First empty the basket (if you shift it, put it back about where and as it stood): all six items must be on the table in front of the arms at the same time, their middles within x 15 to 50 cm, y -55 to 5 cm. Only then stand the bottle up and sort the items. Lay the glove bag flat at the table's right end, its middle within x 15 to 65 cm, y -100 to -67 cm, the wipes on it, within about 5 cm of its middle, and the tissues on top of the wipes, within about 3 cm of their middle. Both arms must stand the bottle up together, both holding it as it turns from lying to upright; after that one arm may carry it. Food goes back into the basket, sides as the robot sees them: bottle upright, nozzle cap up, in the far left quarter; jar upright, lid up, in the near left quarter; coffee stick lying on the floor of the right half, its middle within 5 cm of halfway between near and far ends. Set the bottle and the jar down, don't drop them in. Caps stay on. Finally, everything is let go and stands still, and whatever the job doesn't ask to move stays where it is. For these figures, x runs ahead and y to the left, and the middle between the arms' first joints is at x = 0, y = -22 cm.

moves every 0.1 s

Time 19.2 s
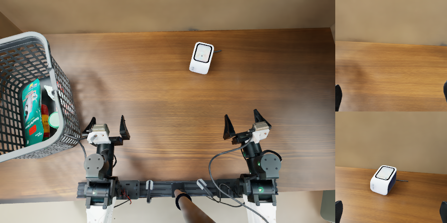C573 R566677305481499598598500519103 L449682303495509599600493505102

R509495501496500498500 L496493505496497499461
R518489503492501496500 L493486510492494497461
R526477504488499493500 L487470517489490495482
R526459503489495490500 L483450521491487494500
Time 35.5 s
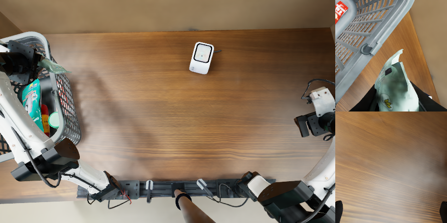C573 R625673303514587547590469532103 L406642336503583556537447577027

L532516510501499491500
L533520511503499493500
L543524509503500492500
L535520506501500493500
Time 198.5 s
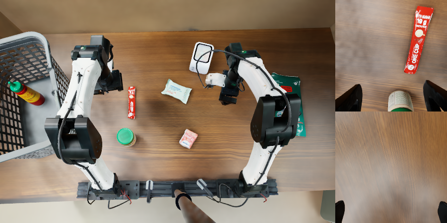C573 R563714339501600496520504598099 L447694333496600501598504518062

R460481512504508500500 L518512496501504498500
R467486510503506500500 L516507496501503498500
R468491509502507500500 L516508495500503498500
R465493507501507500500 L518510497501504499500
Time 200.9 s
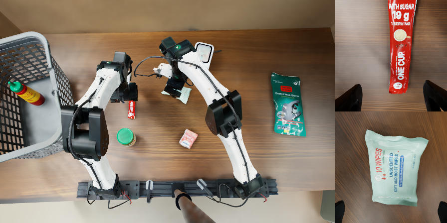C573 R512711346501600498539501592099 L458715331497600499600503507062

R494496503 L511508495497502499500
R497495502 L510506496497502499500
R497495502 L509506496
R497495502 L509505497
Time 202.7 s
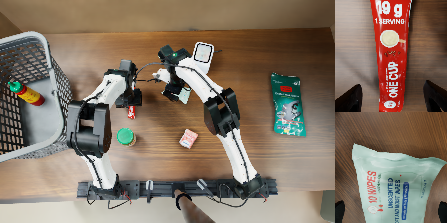C573 R511724346501600499540501592099 L461726329498600498600502507061

R504514497 L499518497
R504510497 L499513497
R504506497 L499508498
R504505497 L499506498
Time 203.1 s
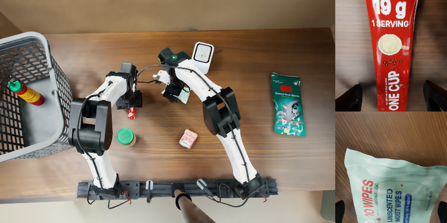C573 R511727346501600499540500592099 L461729329498600498600502507061

R505504497499501500495 L499505498500500500495
R504503497499501500495 L499504498500500500495
R504502497499501500495 L499504497500500500495
R504502497499501500495 L498504497500500501495
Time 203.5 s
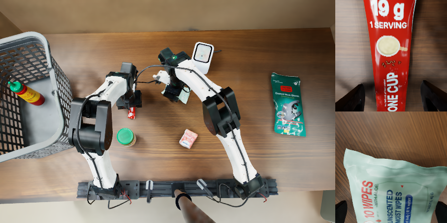C573 R511727346501600499541500591092 L461729329499600498600501507055

R504502497499501500495 L498504497500500501495
R504500498500500500495 L498504496500500501495
R502498500500500501495 L498504496499500501495
R502496500500500501495 L498504496499500501495
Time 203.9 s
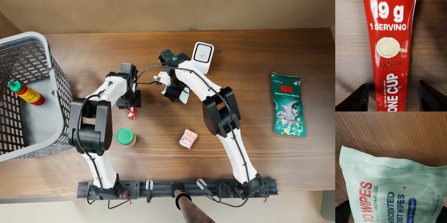C573 R512729346502600499541500591085 L461729329499600499600501508048

R501496499500500501495 L498504496499500501495
R501496499500500501495 L498504496499500501495
R500496499500500501495 L499504496499500500495
R499497500500500501495 L499504495499500500495
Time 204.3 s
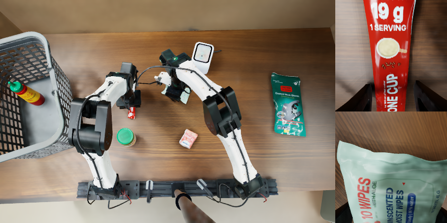C573 R513729345502600498541501591079 L461729329499600499600501508042

R498497500500500501495 L499504495499500500495
R498497500500500501495 L498504495499500501495
R498497500500500501495 L498504495498500501495
R498497501501500501495 L498504495498500501495
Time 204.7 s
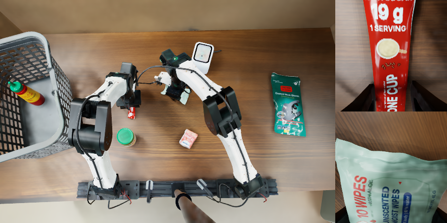C573 R513729345501600498541501591071 L461729329499600500600501508035

R498497501501500501495 L499504495498500500495
R499497501501500500495 L499504495498500500495
R499497501501500500495 L499504495498500501495
R499497501501500500495 L498504495498500501495
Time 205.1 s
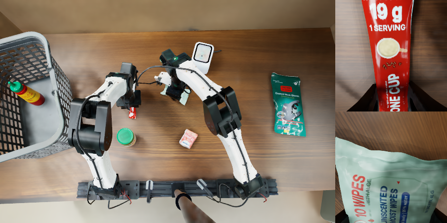C573 R512729345501600498541502591066 L461729329499600500600501508029

R499497501501500500495 L498504496498500501495
R499497501501500500508 L498504496498500501495
R499497501 L499504495498500501495
R500498501 L499504496498500501495
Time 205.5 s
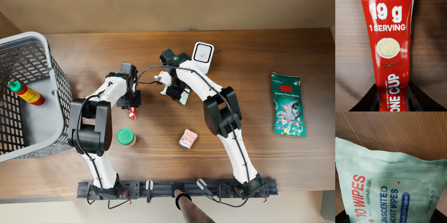C573 R512728345501600498541501591065 L461729329499600500600501508027

R500489501 L498491496498500501508
R500479501 L498478496
R499466503 L499460498
R495455509504500502500 L500442508504500500500
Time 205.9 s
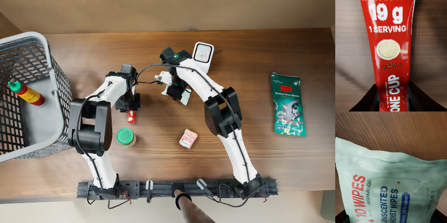C573 R513723343503600495541504591065 L461727323498599489600503507027

R495454510505500502500 L502433520510500499500
R495458510505500503500 L502430525513500499500
R496474508504500502500 L502447521511500499500
R497487507503500501500 L502465516510500499500
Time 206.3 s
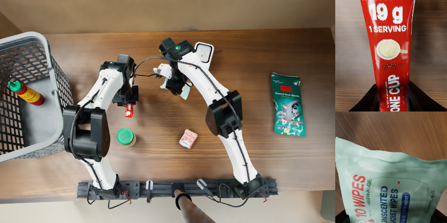C573 R513711345501600498541501591065 L461714326498600492600502507027

R498496504 L501476512508500499500
R498499504 L501477511507500499500
R498500504 L501477511507500499500
R499500504 L501477511508500499500
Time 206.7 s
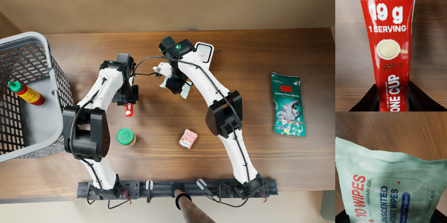C573 R512709346500600499541501591065 L461712326499600493600502508027

R500502503 L501480511507500499500
R501505501 L501486507505500500500
R500505501 L501494504
R501506500
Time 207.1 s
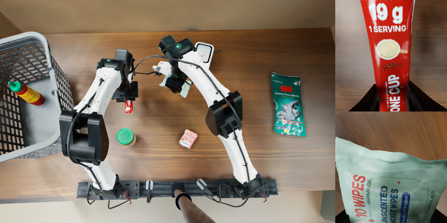C573 R512708346500600500541500591065 L461708329499600499600501508027

R501506500
R501508499
R501507499
R501507499
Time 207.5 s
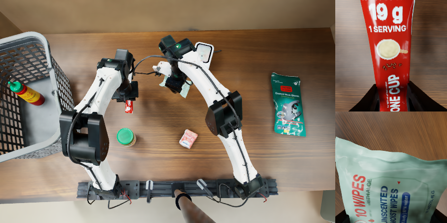C573 R512709346500600500541500591065 L461708329499600499600501508027

R501505499
R500502499
hold
hold
R511500499500503500500 L493488499
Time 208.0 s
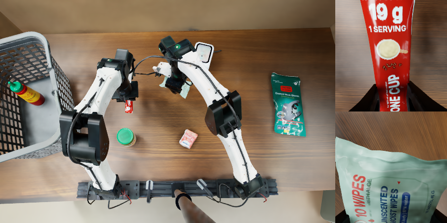C573 R512710346500600499541501591065 L461708329499600499600501508027

R522499498500506500500 L487476498
R531496495500508500500 L482465500
R534482499503510502500 L478460502503500499500
R533473501505511503500 L475456503504499499500
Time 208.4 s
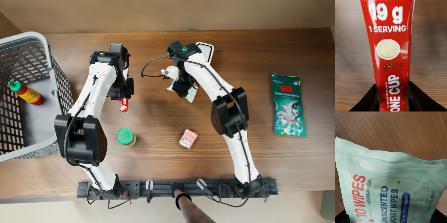C573 R521715344503600494549504587065 L457697327498600495600502508027

R520475501505507503500 L482469503504500499500
R521480499504507502500 L483471502504500500500
R525485498503508502500 L482468499
R532485496503510502500 L477461500
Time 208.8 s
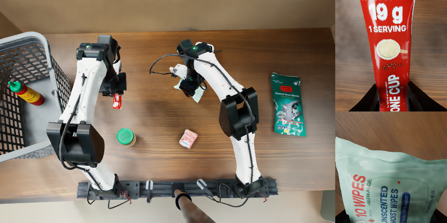C573 R529714343502600495556503583065 L453686327499600496600502509027

R525483500504508502500 L481472503
R525481499504508502500 L481474502505500500500
R526483498504508502500 L480472499505501500500
R531484496504509501500 L476463499508500500500
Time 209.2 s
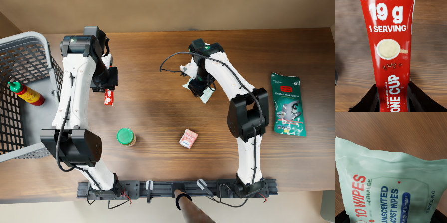C573 R537713343502600495562503578065 L449678327498600499600502510027

R524484499504507501500 L481472500507500500500
R524484498504507502500 L480472499510501501500
R526486497504507502500 L476470497511501501500
R533486496504509501500 L471464496513500502500
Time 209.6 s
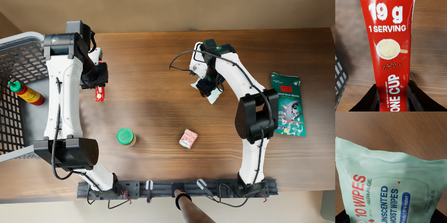C573 R547713342502600495570503572065 L442667327498599510599501511027

R525485498504507501500 L477471496511500502500
R524485498504506501500 L476473495510501503500
R526487497504506501500 L472475494509501504500
R532487496504508501500 L464472494510500504500
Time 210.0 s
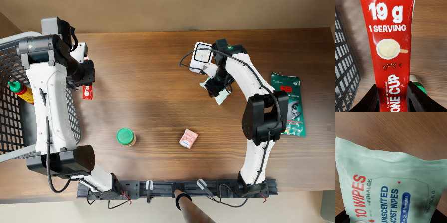C573 R556712341501600495575503566065 L434658326495598521599503513027

R525487497504506501500 L473478494508501504500
R524486497504506501500 L472480493507501505500
R525487497504506501500 L468482492506501505500
R531487496504507501500 L459480491506500506500
